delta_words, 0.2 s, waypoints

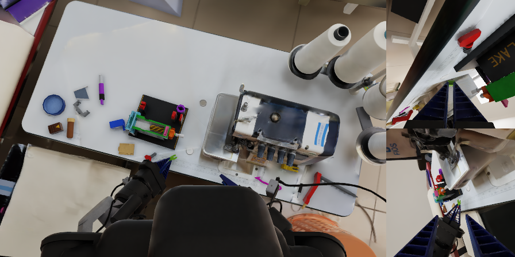R 94 1022 29, -57 41 72, 20 91 -36, 49. L -84 1120 95, 44 64 62, -40 -48 78, 10. Camera 1159, 0 98 18, 100 0 0

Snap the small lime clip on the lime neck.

R right 0 open 1 L left 1 up 6 away 3 tipaway 7 cw 5 tipleft 5 close 10
